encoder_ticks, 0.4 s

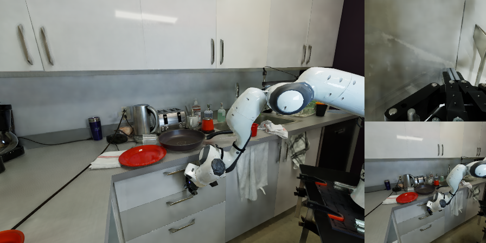R joints 9 66 -2 -82 -112 158 57, 748 82 -200, 66 -27 -71, -58 43 -70, 0. Camera 359 716 375, 51 -83 -23, -86 -51 -6
2150,2795,2025,1120,778,3848,2699,0

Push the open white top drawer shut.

2179,2785,2029,1080,753,3810,2755,15
